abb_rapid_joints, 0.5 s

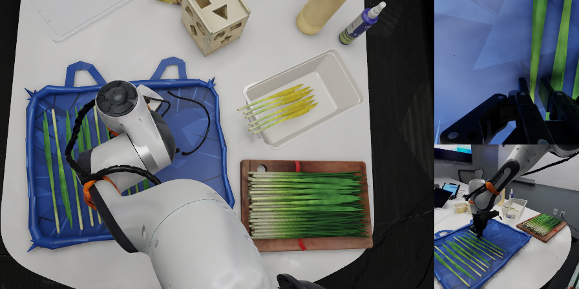R joints 21 43 5 -99 -6 142 18, 597 291 24, -1 0 -100, -18 98 0, 19. Camera 435 198 853, 17 -15 -97, -1 -99 15
MoveAbsJ [21.2,42.9,5.1,-98.8,-5.8,142.3,18.4], vmax, fine, tool0;
g_MoveTo 19.4;

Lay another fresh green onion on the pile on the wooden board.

MoveAbsJ [21.3,44.5,5.0,-97.4,-5.8,142.8,18.3], vmax, fine, tool0;
g_MoveTo 18.5;
